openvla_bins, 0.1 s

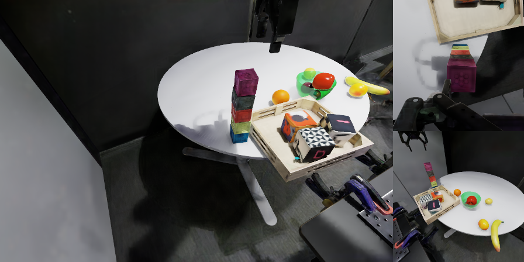R 166 -203 447, 8 70 71, 8 71 -70, 88. Camera 546, -8 -70 -71

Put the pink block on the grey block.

128 128 128 128 128 128 255
